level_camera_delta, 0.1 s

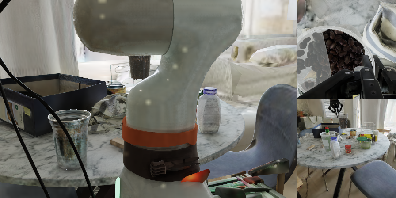R -53 117 1135, 7 99 12, -48 14 -87, 4. Camera 353, 0 25 97, 100 0 0

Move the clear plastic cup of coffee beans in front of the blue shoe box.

R448476415500500501496
